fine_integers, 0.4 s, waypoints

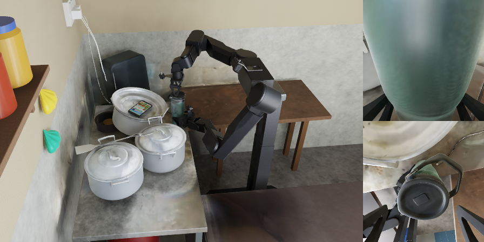R 379 -246 242, 1 0 -100, -22 -98 0, 100. L 373 -246 58, 71 -71 -4, -71 -71 1, 80. Camera 525 1575 1268, -8 -82 -56, -100 9 0
37895,-24649,24155,31218,-3496,85,9965,37313,-24554,5835,17971,-7397,17271,8047

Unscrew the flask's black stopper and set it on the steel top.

37478,-24640,22557,31193,-3496,7,9996,37309,-24551,5835,17970,-7397,17272,6038
